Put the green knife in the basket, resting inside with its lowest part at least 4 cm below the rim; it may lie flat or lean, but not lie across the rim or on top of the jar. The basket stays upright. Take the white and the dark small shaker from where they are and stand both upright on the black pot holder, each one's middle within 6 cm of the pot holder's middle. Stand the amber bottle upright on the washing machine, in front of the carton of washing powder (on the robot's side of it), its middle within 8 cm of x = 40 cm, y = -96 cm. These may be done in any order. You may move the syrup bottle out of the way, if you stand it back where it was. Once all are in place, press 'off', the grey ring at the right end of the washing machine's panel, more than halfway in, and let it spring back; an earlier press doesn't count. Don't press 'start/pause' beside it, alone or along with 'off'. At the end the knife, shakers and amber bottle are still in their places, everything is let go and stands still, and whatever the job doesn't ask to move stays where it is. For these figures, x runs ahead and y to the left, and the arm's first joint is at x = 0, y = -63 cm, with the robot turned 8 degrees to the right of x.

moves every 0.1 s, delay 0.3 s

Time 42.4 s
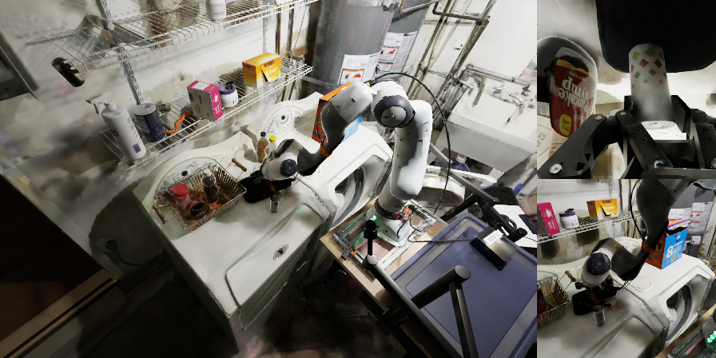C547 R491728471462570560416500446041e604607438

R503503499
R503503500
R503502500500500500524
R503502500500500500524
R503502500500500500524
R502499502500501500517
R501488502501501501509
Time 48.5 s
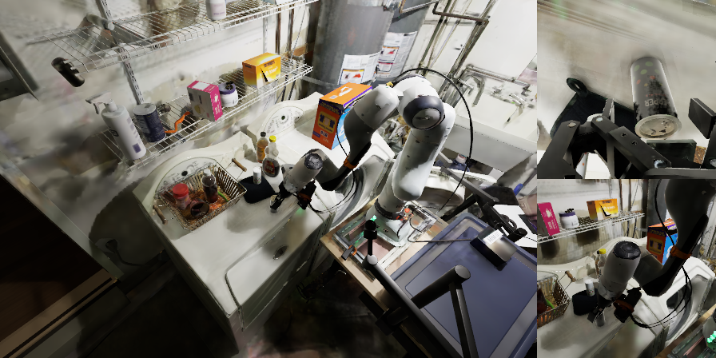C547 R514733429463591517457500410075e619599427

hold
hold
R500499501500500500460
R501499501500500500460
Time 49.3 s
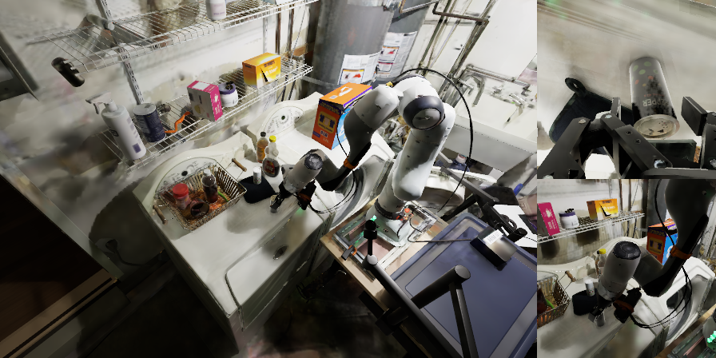C547 R514733429463591517457500409054e619599427

R501499500500500500460
R501499500500500500460
R501493500500500500460
R501487500
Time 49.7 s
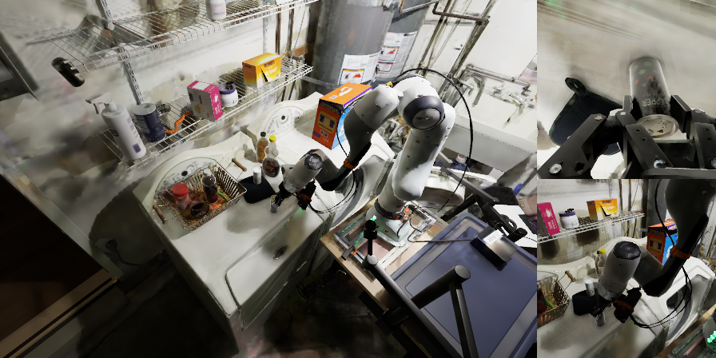C547 R514733429463591517457500410041e619599427

R498475503
R498464506501501500490
R491460518502505500490
R487460530503509499490
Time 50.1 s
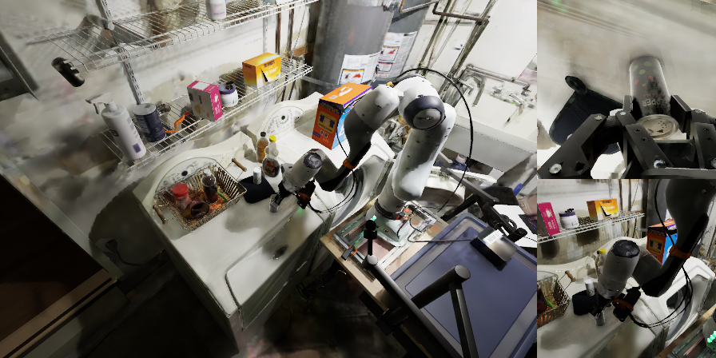C547 R513731429463592516457499410041e621598427

R481468539503511498490
R474476545502512498490
R472491548501512498490
R470503548500512497490
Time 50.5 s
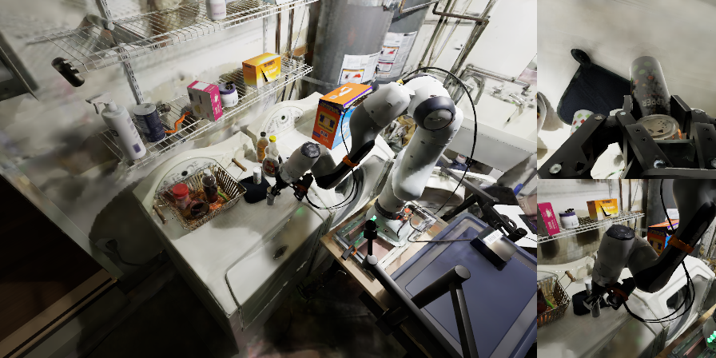C547 R508720435463591518452498412041e624597425

R474519538500510497490
R477529529500508497490
R484533518500505497490
R489532511500504498490
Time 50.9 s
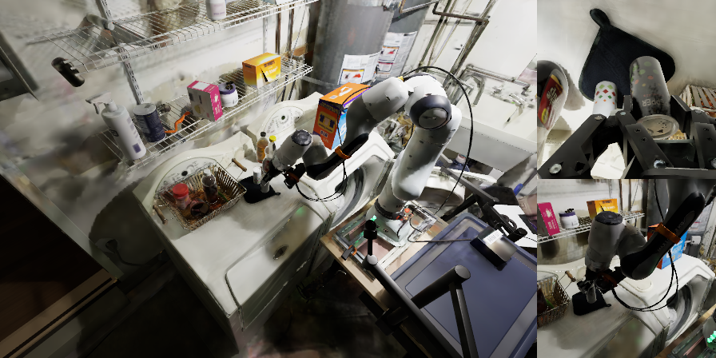C547 R501716448465591523443499418041e622598428

R492525506
R493519503
R493514501
R494511500
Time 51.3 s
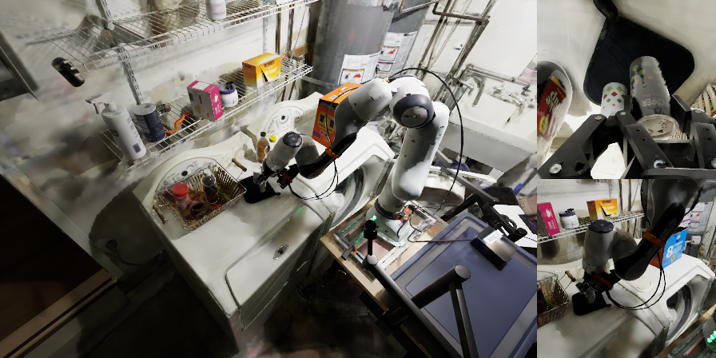C547 R499724452468592524440500420041e614601432

R494510500
R495509500
R495507500
R495506500
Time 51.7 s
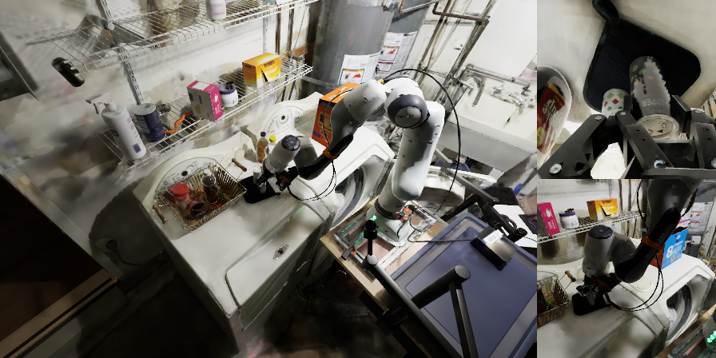C547 R498727453468592525440500420041e612602433

R495505500
R495504500
R495504500
R496504499
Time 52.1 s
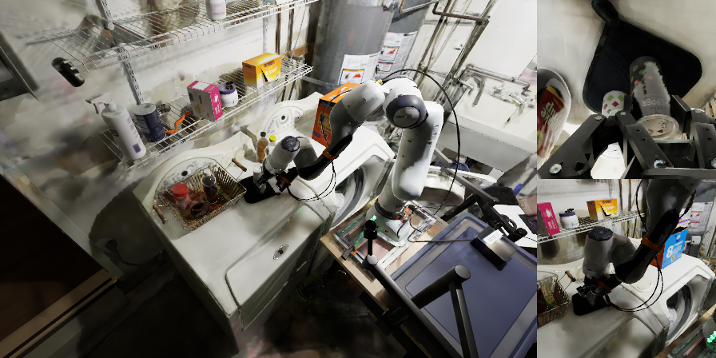C547 R498728453468592525439500420041e611602434

R497503500
R498502500
hold
hold
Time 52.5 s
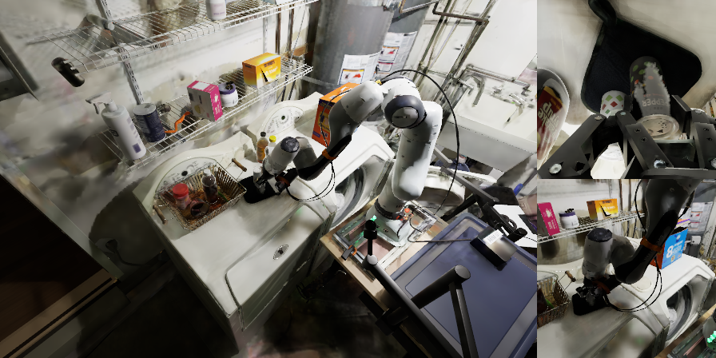C547 R497729453468591525439500421041e610603434

hold
hold
R501499500500499500524
R501499500500499500524
R501499500500499500524
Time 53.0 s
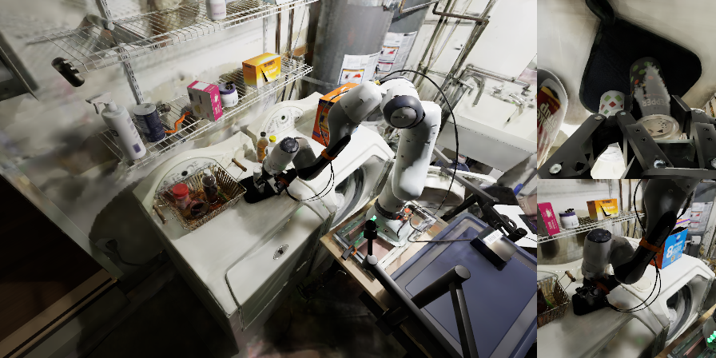C547 R497729453468591525439500421041e609603434

R501499500500500499517
R503493499500500499509
R504487499
R506469497
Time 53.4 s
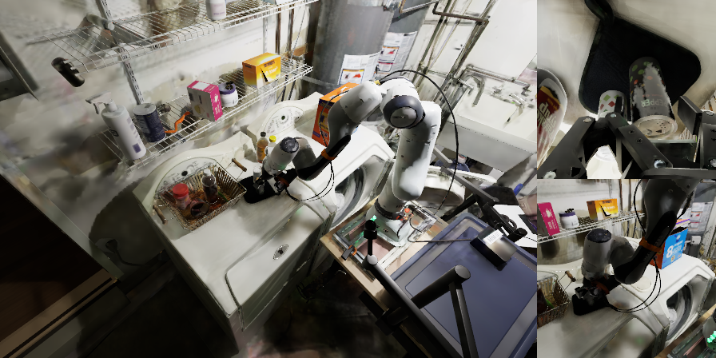C547 R496729453468591525439500421065e610603434

R509452496
R511432505
R513420515501501497500
R512414530500503495500
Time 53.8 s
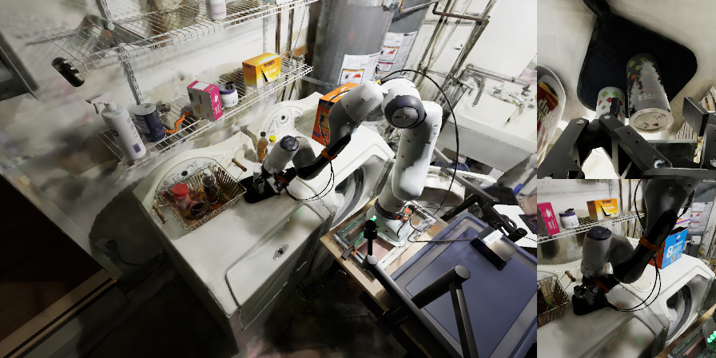C547 R495724452466591523439498421065e613602432

R509415541499504494500
R505422550498504494500
R502430556497504494500
R504449562496504494500
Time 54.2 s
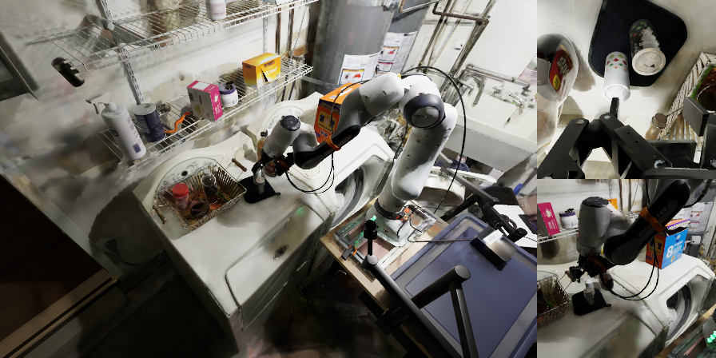C547 R495700459468592524437499423065e622598428

R506464566495504493500
R512484572495503493500
R514500577494503494500
R514514572494502495500
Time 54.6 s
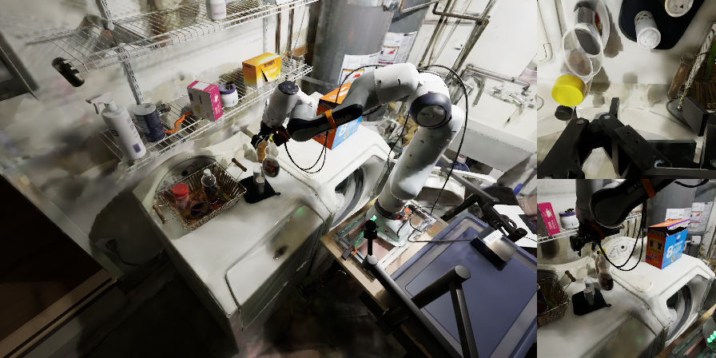C547 R497681478472593526432500426065e626597429

R513521566494501495500
R506528547495500496500
R499531532496499497500
R494529515496499499500
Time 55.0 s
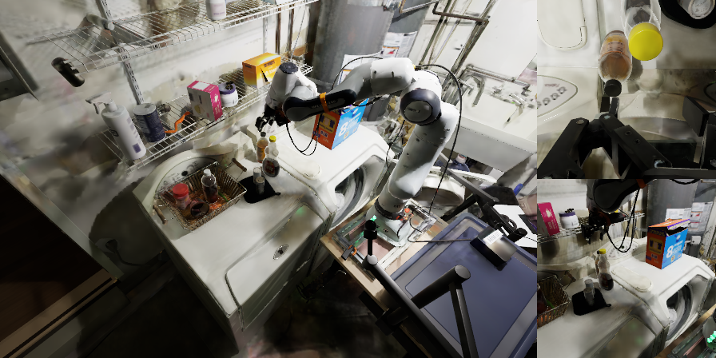C547 R502681503477594525429501429065e623598435

R491524507497498500500
R492515502
R494507500
R496502500
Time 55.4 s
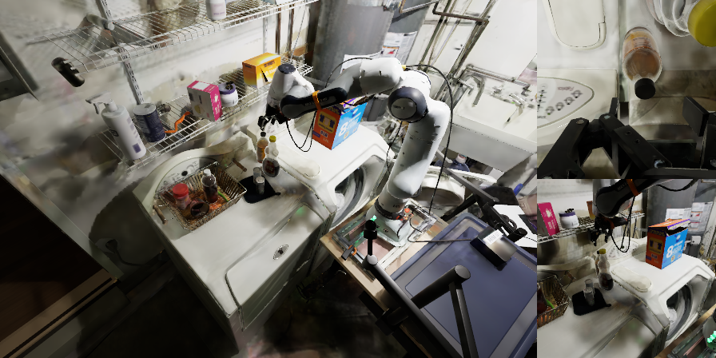C547 R503690511479595523429502430065e618601440

R497500499
R498500499
hold
R499501499
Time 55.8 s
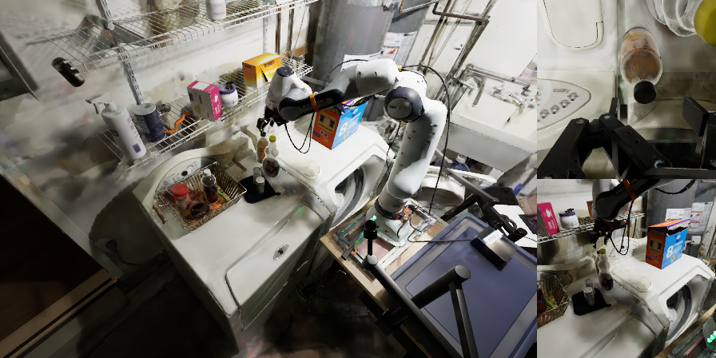C547 R502691512479595522430501429065e617601441

R499501499
hold
hold
hold
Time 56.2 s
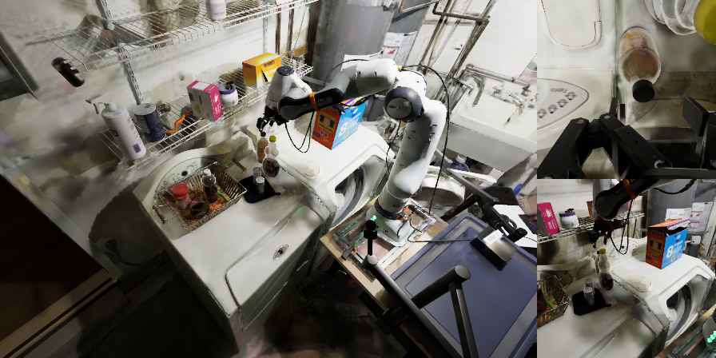C547 R502691512478595521430500428065e617602441

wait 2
R501505501
R500509503
R498519506
R495527508
R493530510
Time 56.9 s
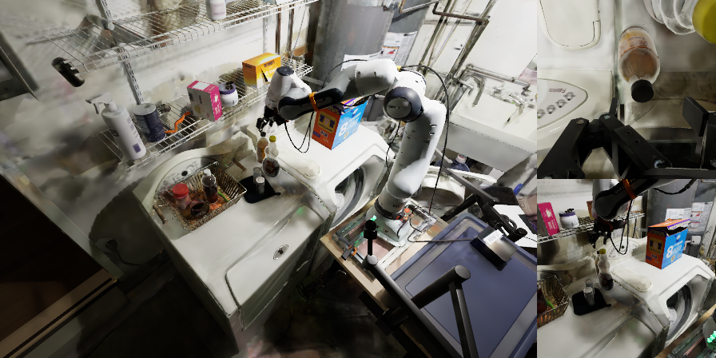C547 R501692512479595521430500428065e616602442

R492530510
R493525509
R494520509
R495512508
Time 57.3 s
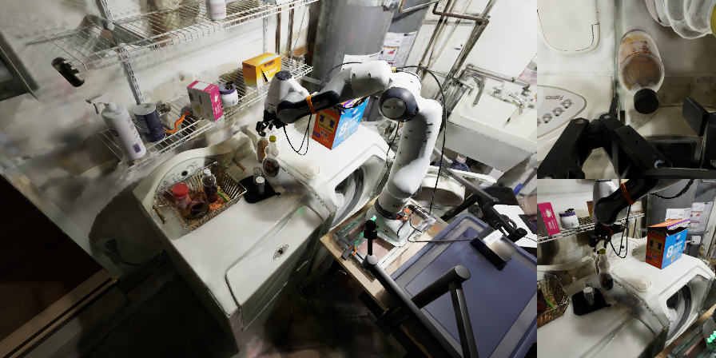C547 R500700513479596519430499429065e614604445

R497508507
R498503506
R499501506503500500500
R499500505503500500500
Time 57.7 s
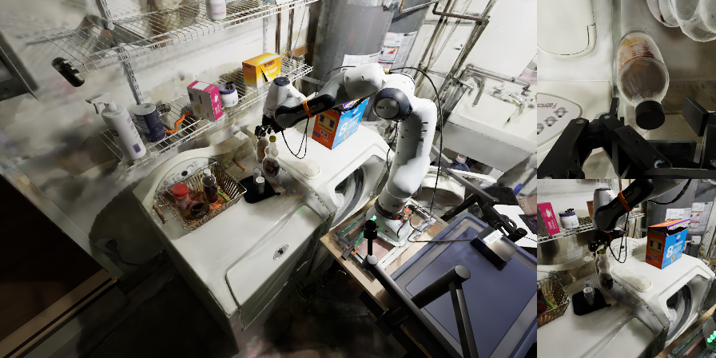C547 R499705514479596518430498429065e611606447

R500500505503500500500
R500500505503500500500
R500500505503500500500
R500500504
R500501502
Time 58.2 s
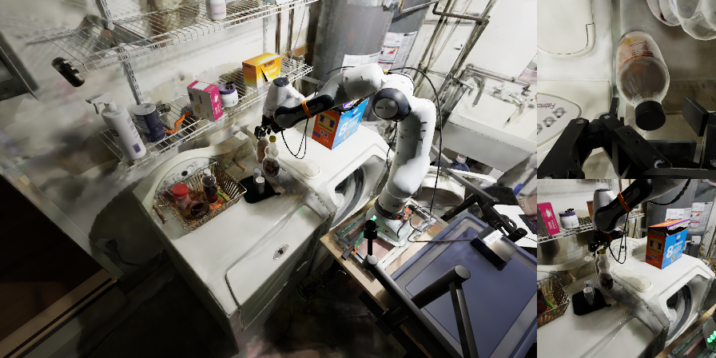C547 R499705514479596519430498429065e611606447

hold
hold
hold
hold
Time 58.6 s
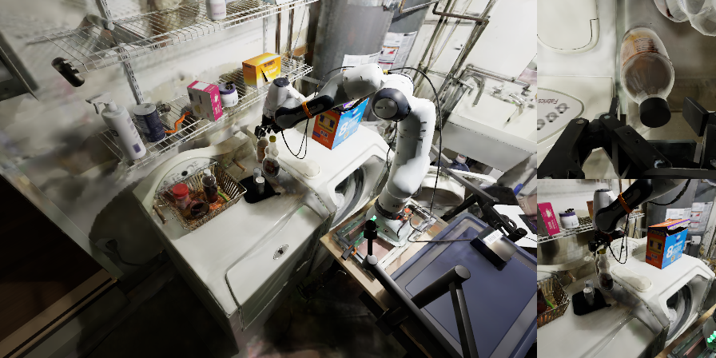C547 R499706516479595521430500428065e610606447

hold
hold
hold
hold
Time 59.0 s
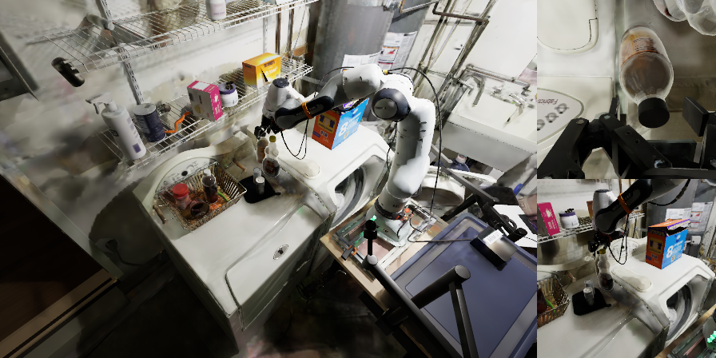C547 R498706515479595521430500429065e610606447

R501499499500500500460
R501499499500500500460
R501499499500500500460
R501499499500500500460
R501499499500500500460
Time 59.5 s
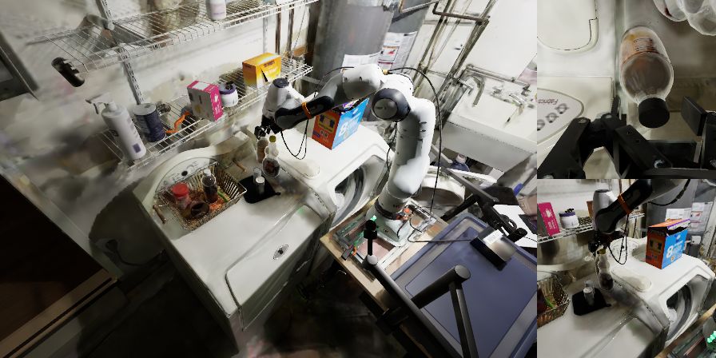C547 R498706515479595521430500429053e610606447

R502499499500500500465
R502499500500500500465
R502499500500500500465
R502494500
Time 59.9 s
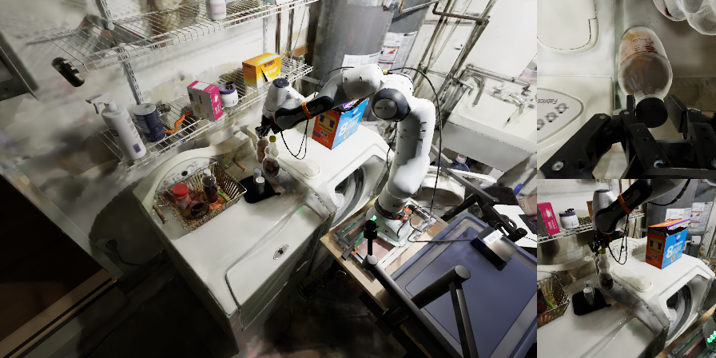C547 R498706515479595521430500429036e610606447

R502488500
R503473500
R504457501
R513440505
R521427510
R540425520
R557430528
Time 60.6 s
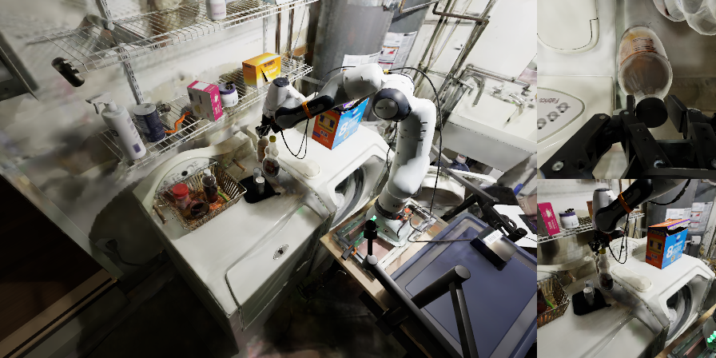C547 R499702516479595521429501429036e612605446

R576441533
R589451533
R598459525
R601463517
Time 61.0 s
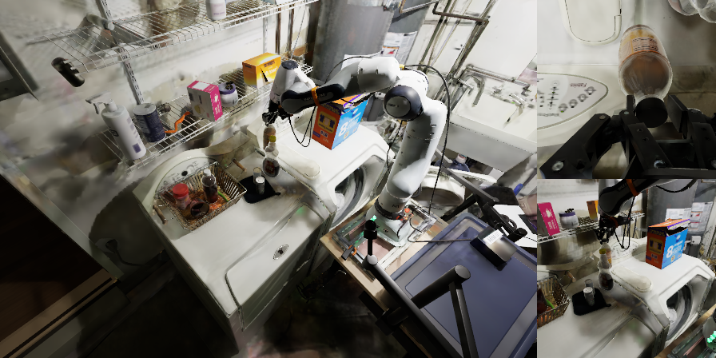C547 R512685524479595522428501430036e621600441

R602467503
R602469492499497502490
R602472478500497502490
R601475469500497502490
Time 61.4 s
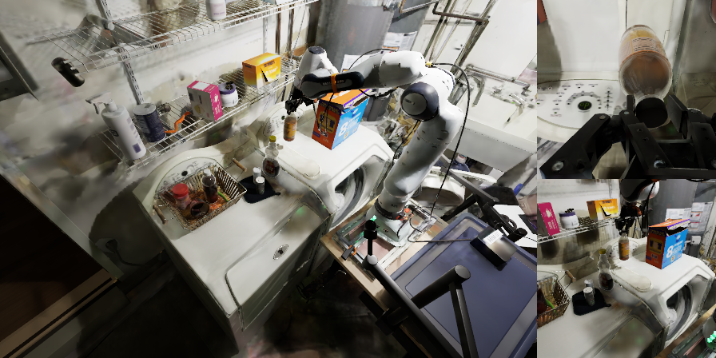C547 R542678535481596522428501431036e635596433

R600478462500497503490
R599481460501497503490
R598486467502497503490
R597490476502497503490
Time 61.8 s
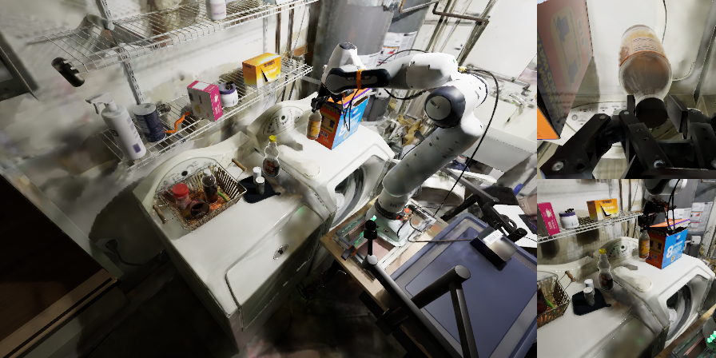C547 R573676531482596520428501431036e650595419

R593496497503497502490
R589500517503497502490
R581504540503497501490
R573507557503497501490
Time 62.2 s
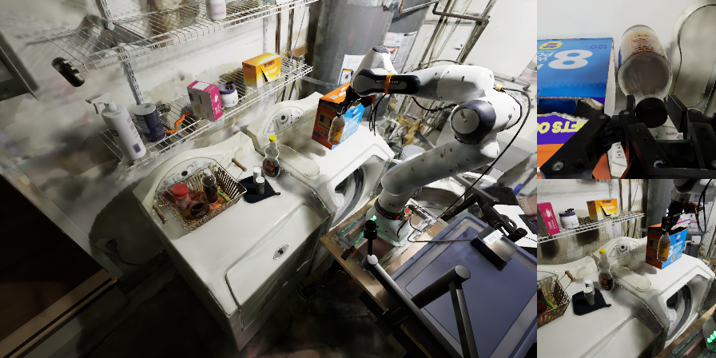C547 R603678524480596519427499431036e662598405

R561510569504498500490
R553511578504498499490
R541513576504498498490
R531514572503498498490
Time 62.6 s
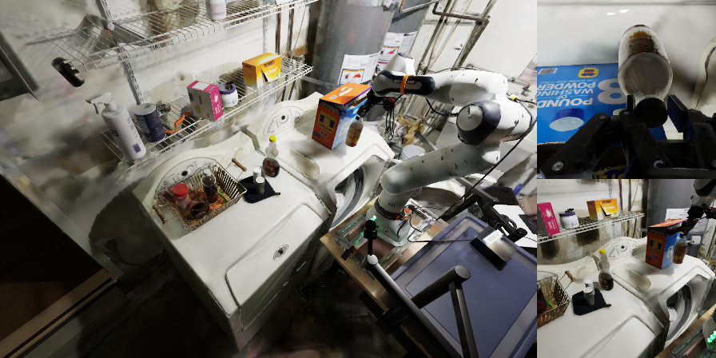C547 R627685532478596518428496431036e665599406

R518516559503498499490
R510516548503498499490
R504511537504498500490
R501506529504498500490
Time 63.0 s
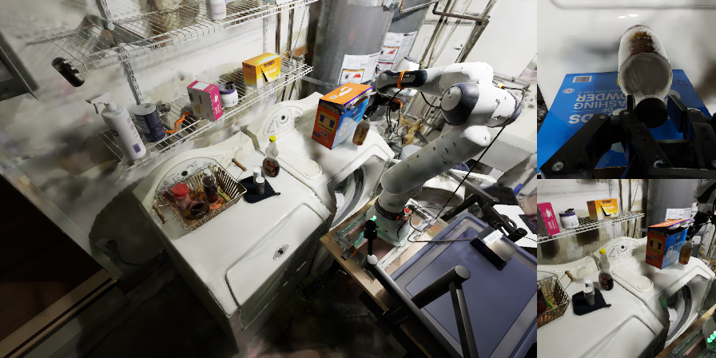C547 R640695547479596519428497431036e660596420

R499498524504498500490
R498492522505498501490
R498489520505498501490
R499491518504498501490
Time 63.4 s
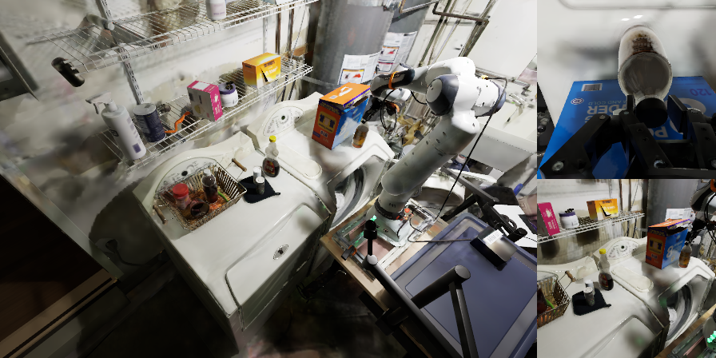C547 R642705551480597517428498431036e655595430

R499492517504498501490
R499493517504498501490
R499494516504498501490
R499495516503498500490
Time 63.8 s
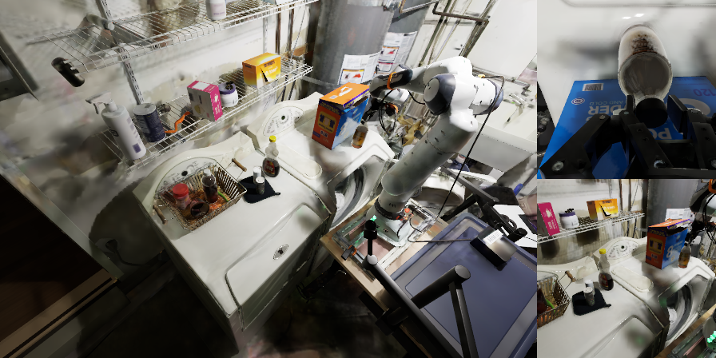C547 R641705552480596518428498431036e654595431

R499495515503498500490
R499495515503498500490
R499496515503498500490
R499495514503499500490
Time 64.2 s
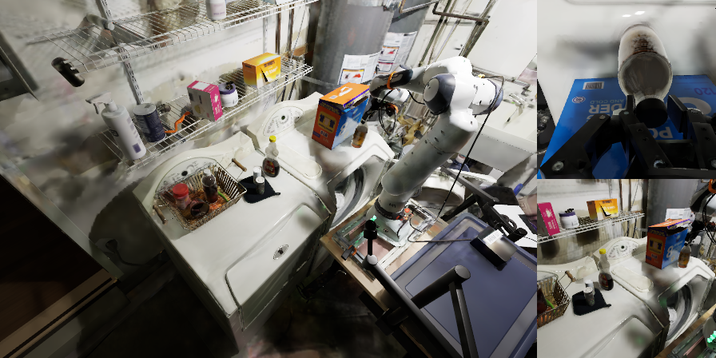C547 R641705552479596519428498430036e654595431

R499496514503499500490
R500495513
R500495512
R501495510
R501495508
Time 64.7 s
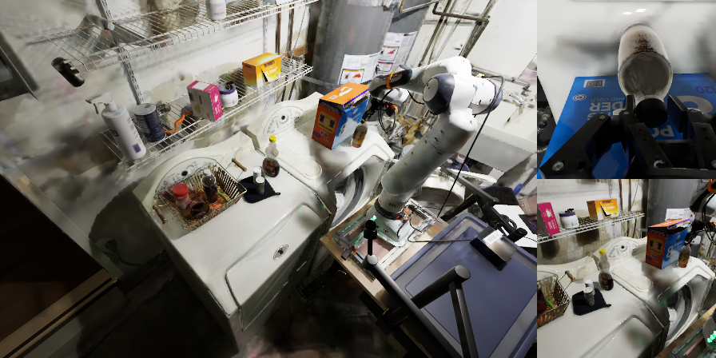C547 R641705553479596520428499430036e654595432

R500495505
R500495502
R499495500
R499495499
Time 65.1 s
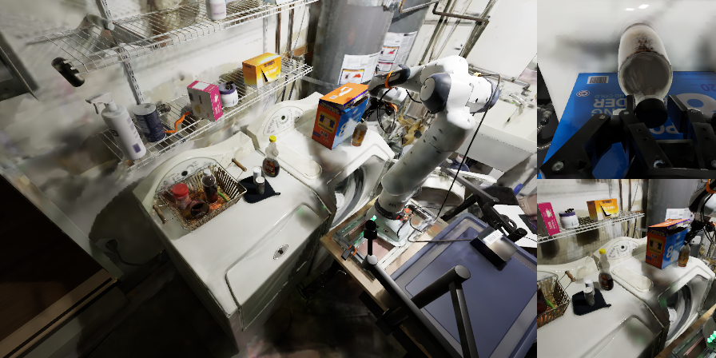C547 R641705556480596521429500430036e653595434

R499495499
R499495499500500501521
R498495499500500501521
R498496498500500501521
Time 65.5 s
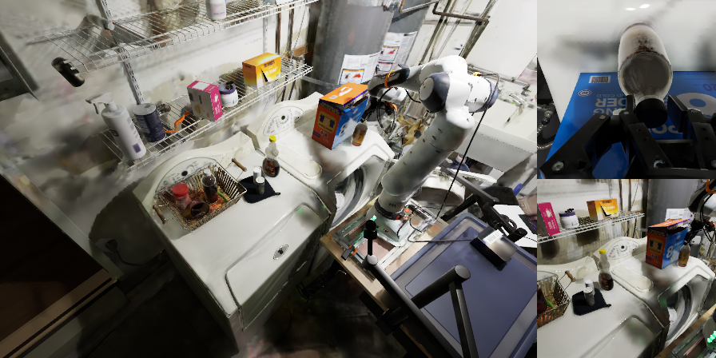C547 R642705556480596521429500430036e652595434

R498500495499500501514
R499507491498499500506
R499511490497499500500
R500504490497500500500
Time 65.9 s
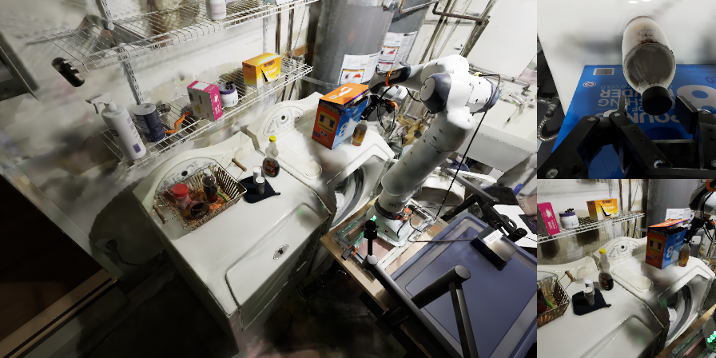C547 R641701558479595524429502430057e653595433

R501495492
R502472493
R503452493
R494434496
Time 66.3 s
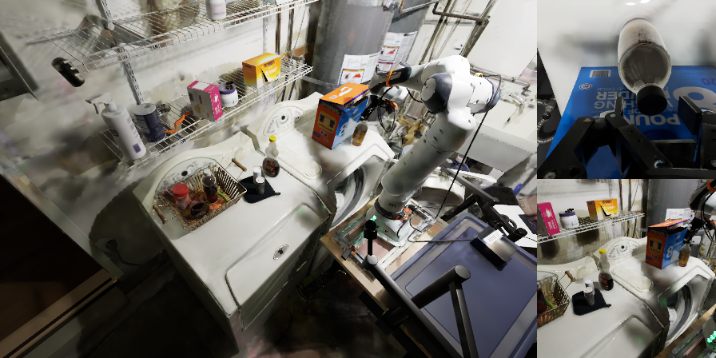C547 R641702556478595522429500429057e654595432

R485425499
R466426505498503498500
R450431511496504497500
R437443522495505496500
